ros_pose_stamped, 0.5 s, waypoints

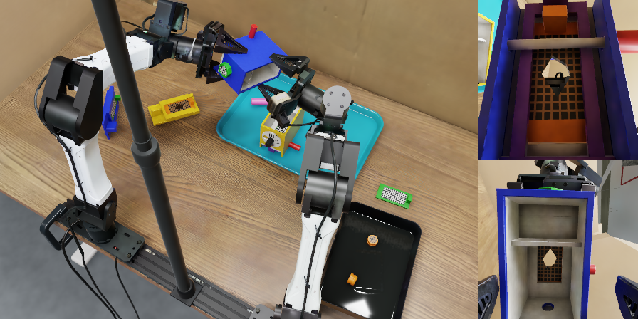R 441 56 276, 7 98 17, 15 -18 97, 90. L 430 133 282, 40 -89 -24, 17 -18 97, 70. Camera -259 -285 1067, 48 29 -83, 51 -86 -1
right_pose: {position: {x: 0.4411, y: 0.0564, z: 0.2760}, orientation: {x: -0.074, y: -0.640, z: -0.764, w: 0.035}}
right_gripper: {position: 0.0896}
left_pose: {position: {x: 0.4300, y: 0.1327, z: 0.2819}, orientation: {x: 0.762, y: 0.197, z: 0.104, w: 0.608}}
left_gripper: {position: 0.0704}

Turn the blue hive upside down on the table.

right_pose: {position: {x: 0.4792, y: 0.0237, z: 0.3224}, orientation: {x: -0.076, y: -0.648, z: -0.756, w: 0.052}}
left_pose: {position: {x: 0.4053, y: 0.1316, z: 0.2781}, orientation: {x: 0.799, y: 0.145, z: 0.163, w: 0.561}}
left_gripper: {position: 0.0296}
